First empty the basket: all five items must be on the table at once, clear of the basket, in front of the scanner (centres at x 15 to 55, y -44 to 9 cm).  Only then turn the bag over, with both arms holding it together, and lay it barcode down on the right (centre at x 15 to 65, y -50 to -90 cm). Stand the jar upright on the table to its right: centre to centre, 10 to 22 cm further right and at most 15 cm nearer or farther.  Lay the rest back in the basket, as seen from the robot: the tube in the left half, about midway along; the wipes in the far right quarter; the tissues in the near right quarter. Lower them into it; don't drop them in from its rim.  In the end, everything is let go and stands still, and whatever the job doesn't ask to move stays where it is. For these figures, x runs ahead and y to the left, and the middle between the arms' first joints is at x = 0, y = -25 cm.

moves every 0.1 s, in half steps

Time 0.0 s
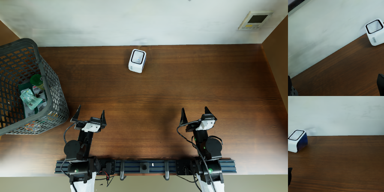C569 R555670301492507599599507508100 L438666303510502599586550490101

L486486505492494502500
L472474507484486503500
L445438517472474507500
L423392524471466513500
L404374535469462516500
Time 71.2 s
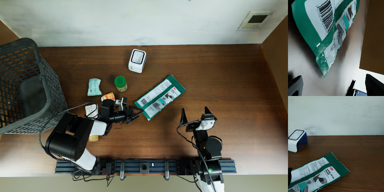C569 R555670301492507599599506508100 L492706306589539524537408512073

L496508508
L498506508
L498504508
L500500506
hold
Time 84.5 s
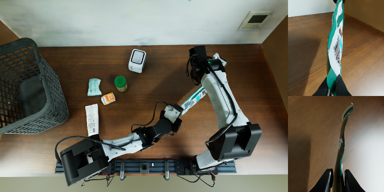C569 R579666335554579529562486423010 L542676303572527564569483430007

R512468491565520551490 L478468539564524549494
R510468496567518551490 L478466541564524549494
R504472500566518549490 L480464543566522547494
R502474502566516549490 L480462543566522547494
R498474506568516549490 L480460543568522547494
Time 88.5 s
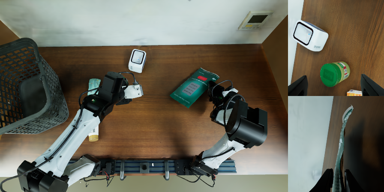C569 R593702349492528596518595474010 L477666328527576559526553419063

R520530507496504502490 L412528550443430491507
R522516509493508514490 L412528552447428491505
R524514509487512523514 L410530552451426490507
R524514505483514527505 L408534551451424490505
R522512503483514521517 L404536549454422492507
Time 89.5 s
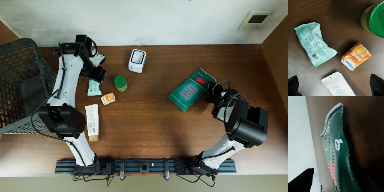C569 R593709348489544589499590456054 L433675346499600510595504469085

R531478470493506488511 L410556538478426495500
R530480450490506491506 L422558534482432495500
R527480447485506489507 L449562523484450497500
R524478453485504489505 L467566514488464497500
R521486471491502488505 L488572505490480496500
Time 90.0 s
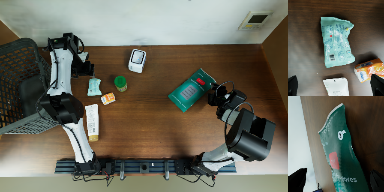C569 R594705341490552585499585448067 L419682352499600503600501505086

R521494483495504488500 L498578498490492498500
R519504487496504490500 L503568486486496499500
R517506487496504492500 L505542484488498499500
R517504489498504492500 L504522490492498498500
R518504491498504492500 L504518490492500500500
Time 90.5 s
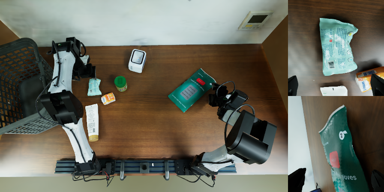C569 R595704340490552585502585448069 L419689352499600501600501508086

R516504491498504494500 L504518492492500500500
R512502493 L504518492492500500500
R506502496 L502518492492500500500
L502516492494500500500
L502516494
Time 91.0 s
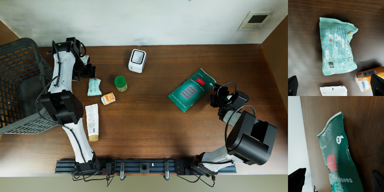C569 R597705339493553584503585447069 L419689351500600500600500508086

L502514494
L500510498
L500508500
L500508500
L500504500
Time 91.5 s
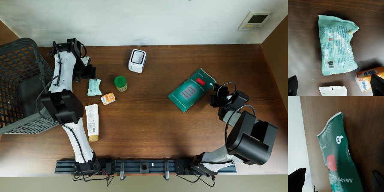C569 R597705339493553584503585447069 L419691351500600499600500508086

hold
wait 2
L502526500500506500500
L504552500500510500500
L504574496498510500500
L504578496500512500500
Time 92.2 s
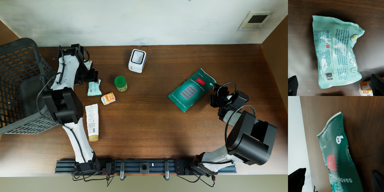C569 R597705339493553584503585447069 L419700350500600497600500507086

L504568498502510500500
L502558498500508500500
L502542500502506500500
L502536502
L502522500
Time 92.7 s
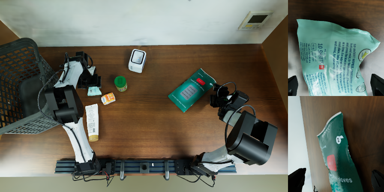C569 R597705339493553584503585447069 L420713350500600497600500505086

L500508502
hold
L500500504
L500500504
L500498504
L500498504
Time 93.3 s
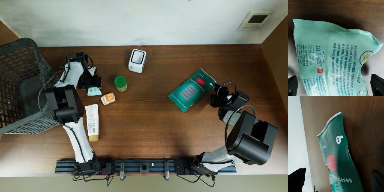C569 R597705339493553584503585447069 L420714350500600497600500504086

L500498504
hold
hold
hold
hold
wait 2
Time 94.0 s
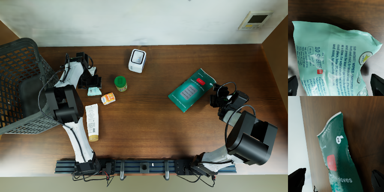C569 R597705339493553584503585447069 L420714350500600498600500503086

L500498500500500500460
L500498500500500500460
R502478492 L500470500500500500460
R503454484 L500444500500500500460
R491436486500496496500 L494392508508504504460
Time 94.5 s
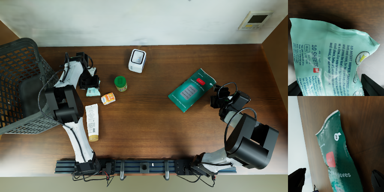C569 R596702336493556583501583444069 L420712348501600493600499503063

R480428495502490492500 L487350525520508507460
R438436507493472486500 L479316527533514514490
R405436521489456481500 L473292529543518520490
R374428542491438470500 L467280526549520524490
R364426551492430464500 L463284520549522526490
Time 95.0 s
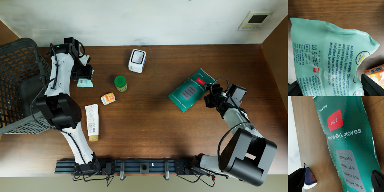C569 R578695334477568570518573434069 L417683352494599510600507494062

R360434547494426460500 L460294510550520530490
R358440545496424460500 L458298504548520532490
R358446543498422458506 L448298495548518534490
R356458541498420458506 L439296491552516537490
R356470537500420458507 L421304478548512540490
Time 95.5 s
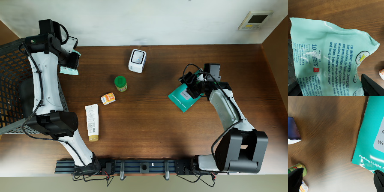C569 R550686338462580547559560447074 L411653354482592536596524486062

R356472535504418458500 L408308470546508542490
R353470533508418458505 L382336460538502540490
R351470533512418459500 L365362451530498539490
R351470531518418461505 L351410443521488525490
R349474529520420461500 L347446443517482513490
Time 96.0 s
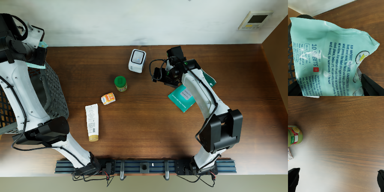C569 R516679342463590523592539494083 L383629349462576553589546496062

R349476525526420463505 L363498451513472489490
R347478528530422464500 L382542464514466467490
R351482523534426468505 L409594484510464449490
R353486523539428470500 L426636502505462438490
R371496516537438474500 L449660513501466436490
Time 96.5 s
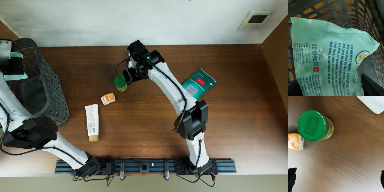C569 R484674345469592524588517545090 L358643342466582546594528520062

R385502516535446476500 L465662516501470438490
R415516514527460481500 L483656517497476446490
R431524515521468483500 L491654520494480454490
R457546514509480486500 L501656522490486462490
R469562516503488488500 L505656522488488469490
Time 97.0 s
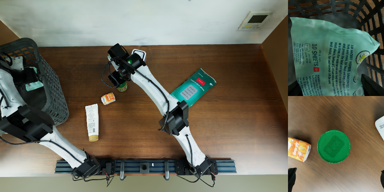C569 R470676348471591530576503565090 L354674345484591537595504531062

R480552507500494492500 L509642516491492476490
R484532503502496496500 L511626513491494482490
R484512501 L512598505495494488490
R488512495 L510580504500496492490
R490506493 L512560499500496494490
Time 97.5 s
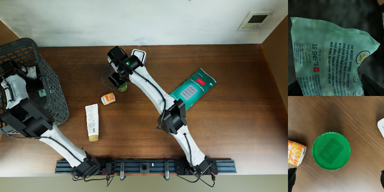C569 R469682349474592530576501565090 L353700347491594532594498534062

R488506493 L512548499500498494490
R490506493 L510528502500498494490
R492506494 L510516502500498494490
R496506498 L508510502
R498506502 L508508504
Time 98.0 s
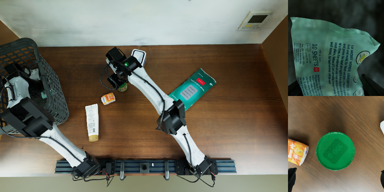C569 R468682348474592530575500566090 L354704346491595531594497535062

R500506502 L508508504
R500504502 L508508504
R500504502 L508506502
R498504502 L506502502
L506502502
L504500502
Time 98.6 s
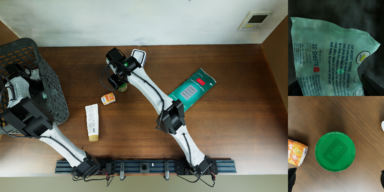C569 R468683348474592529575500566090 L354705347493595532593495536062

R500492500
R500492500
R500494500
R500494500
R500494500
R500496500
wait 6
R494520500498500498500 L500498498500500500522
R488542505496498496500 L500496498500500500522
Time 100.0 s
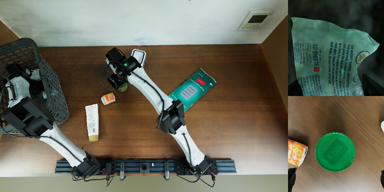C569 R467683349474592530575500566090 L355705347493595531593495536073

R482572509494498496500 L500474494500500500518
R481600511492498494500 L502454490
R482604509492498492500 L499406482
R488598503490500493500 L493358480510498507500
R490580500492500494500 L492318462516492509500
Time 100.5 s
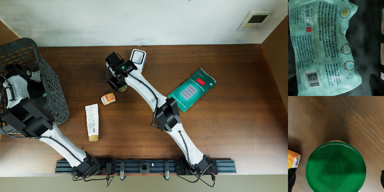C569 R465697351476593527575500567090 L360701340500597523593491536083

R490560502 L491292446523486513500
R494542500 L492288426525478515500
R496536496 L498302416523474513500
R498536494494500496500 L517324405519472511500
R500536494494500496500 L527344403517470511500
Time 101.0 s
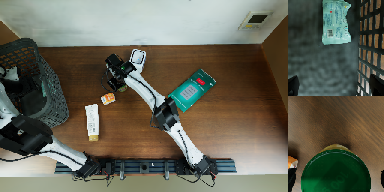C569 R464699352476593527575500567090 L362667325492595531588492547083

R498534494494500496500 L545356400515468515500
R498526494 L555362397513466519500
R498520496 L567370395511464523500
R498508498 L573378394509462526500
L589402393509466524500
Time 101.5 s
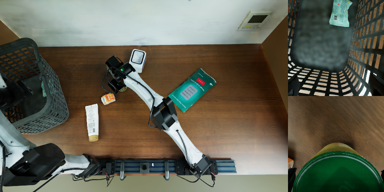C569 R464704351478594525574500567090 L374643308479591535580495560083

R498494500 L601422395509468522500
L611464396501478514500
L615496400496486508500
L608548425484504499500
L600580447476520493500
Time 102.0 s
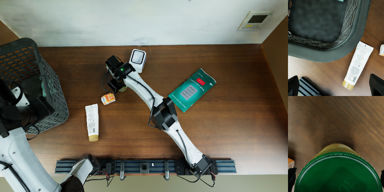C569 R464703352477594525574500567090 L403640289475592531578500562083

L587608474465538488495
L582622490459550488495
L574628502459560486500
L569630513461566486500
L557626515465562486500
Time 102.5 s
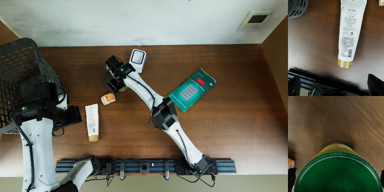C569 R464703352477594525575500567090 L420668288494600507595504530078

L551620514471556487500
L530598507486536491500
L514582501494522496500
L504546496500510498500
L502520496500506500500
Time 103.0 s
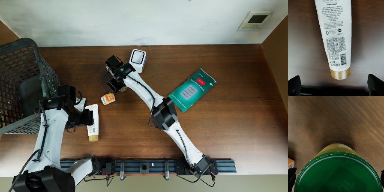C569 R464703352477594525575500567090 L425686289500600497599501512078

hold
hold
hold
hold
hold
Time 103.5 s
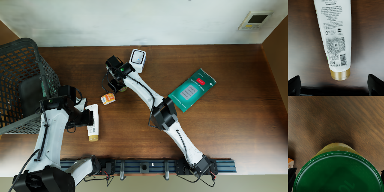C569 R464704351478594525575500567090 L425686289500600497599501511078

hold
R500496500
hold
R498494502
R498492502
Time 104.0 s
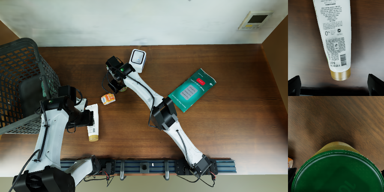C569 R464704351478595524575500567090 L425686289500600497599501510078

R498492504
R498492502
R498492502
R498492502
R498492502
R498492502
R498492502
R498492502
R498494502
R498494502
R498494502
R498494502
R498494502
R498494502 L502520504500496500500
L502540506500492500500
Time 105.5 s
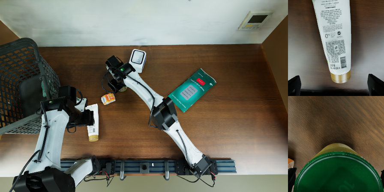C569 R464703352477594525575500567090 L425688290499600500599501510078

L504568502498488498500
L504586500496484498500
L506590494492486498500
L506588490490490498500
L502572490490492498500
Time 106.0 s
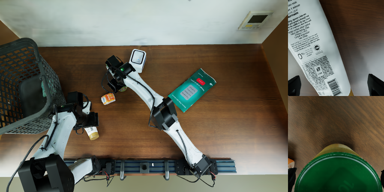C569 R464703352477594525575500567090 L426704292499600502599501515078

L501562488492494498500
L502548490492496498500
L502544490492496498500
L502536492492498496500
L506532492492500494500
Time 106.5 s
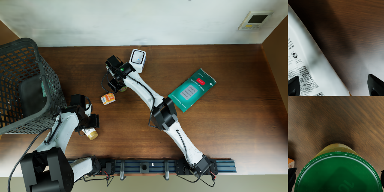C569 R464703352477594525575500567090 L424709291496600500598504518078

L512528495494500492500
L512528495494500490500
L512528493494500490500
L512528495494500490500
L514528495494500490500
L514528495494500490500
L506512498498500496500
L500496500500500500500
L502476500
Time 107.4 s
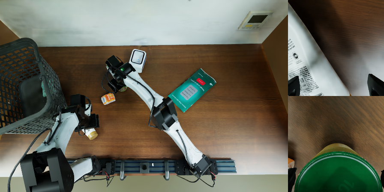C569 R464703352477594525575500567090 L424708290495600501598505518078

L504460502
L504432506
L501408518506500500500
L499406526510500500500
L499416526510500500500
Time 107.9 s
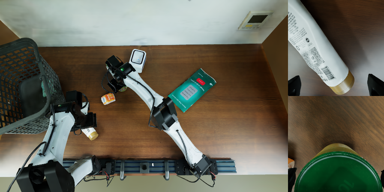C569 R464703352477594525575500567090 L424696289495600498598505517078

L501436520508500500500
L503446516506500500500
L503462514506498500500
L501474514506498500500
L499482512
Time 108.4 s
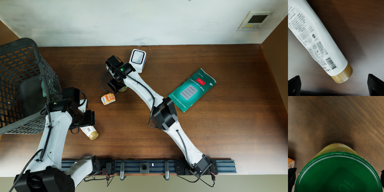C569 R464703352477594525575500567090 L425690290495600500598505516078

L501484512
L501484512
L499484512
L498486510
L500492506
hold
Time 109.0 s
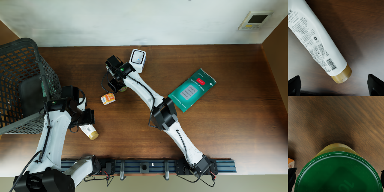C569 R464703352477594525575500567090 L424688291495600502598505517078

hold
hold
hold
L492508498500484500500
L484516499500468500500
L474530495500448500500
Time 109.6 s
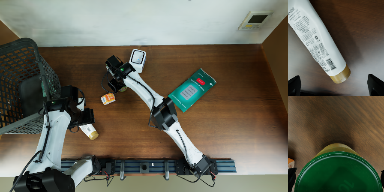C569 R464703352477594525575500567090 L424688292495600503597505526078

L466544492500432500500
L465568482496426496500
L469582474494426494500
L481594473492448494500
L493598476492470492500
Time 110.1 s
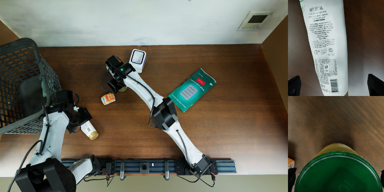C569 R464703352477594525575500567090 L417697293494600505580502560078

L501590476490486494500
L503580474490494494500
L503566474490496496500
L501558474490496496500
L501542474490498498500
